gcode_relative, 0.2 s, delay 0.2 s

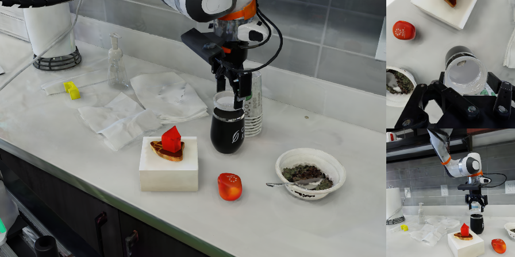R 563 -184 148, 0 0 -100, 32 95 0, 78. Camera -157 -792 687, 58 59 -55, 72 -70 1

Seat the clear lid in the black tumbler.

G91 G1 X0.4 Y0.0 Z-7.6 A0.0 B0.0 C0.0 S37.5
